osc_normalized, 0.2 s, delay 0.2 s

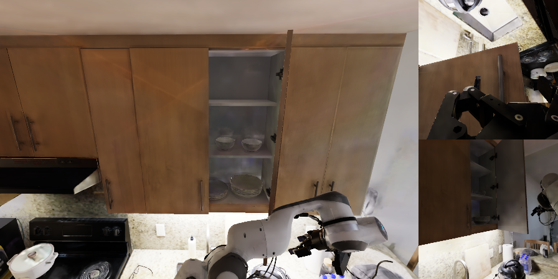R 416 -452 729, 42 60 -68, -82 57 -1, 88. Camera -336 -213 1407, 95 16 -28, 17 -99 0

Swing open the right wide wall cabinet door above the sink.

[0.000, 0.000, 0.000, 0.000, 0.000, 0.000, -1.00]
